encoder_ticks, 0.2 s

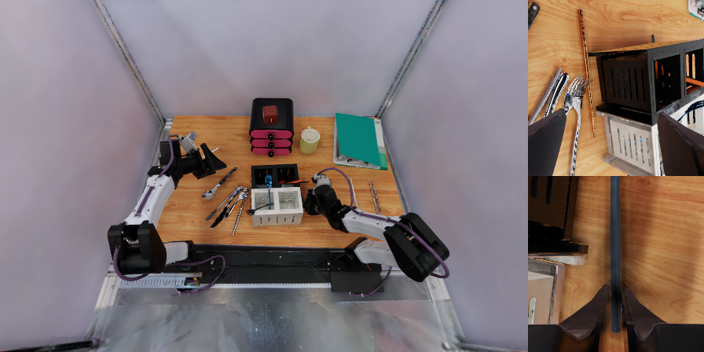R joints 34 69 15 12 5 27, 234 -152 20, 67 34 -66, 19 -94 -28, 7. L joints 2 71 51 -23 39 -25, 314 199 189, 60 -61 -53, -10 -71 70, 70. Camera -183 6 943, 52 2 -86, 0 -100 -2
2436,2832,2217,2180,2104,2354,7,2073,2857,2628,1785,2489,1767,70

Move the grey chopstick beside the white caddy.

2428,2788,2208,2148,2107,2348,0,2093,2968,2707,1769,2523,1947,64
